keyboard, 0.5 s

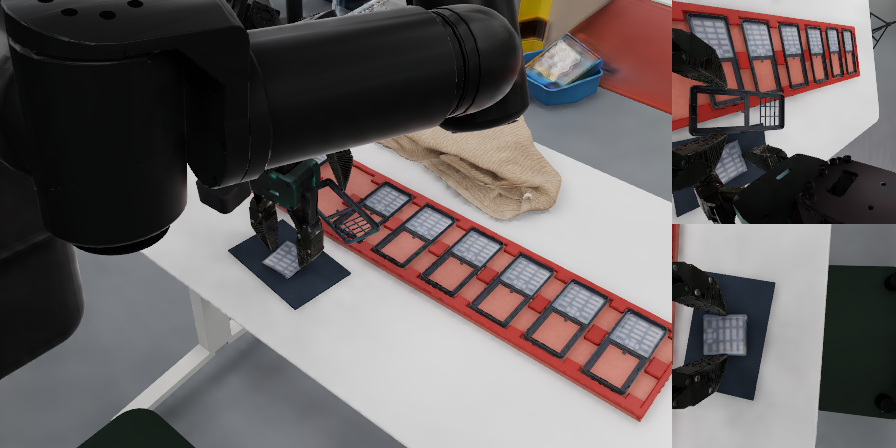R -66 748 767, 0 100 0, -79 0 61, 47. L -15 700 837, 39 71 -59, -84 0 -55, 54. Camera 763, 0 67 74, 100 0 0

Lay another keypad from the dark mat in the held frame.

R> d2 r12 q1 x5 L> x13
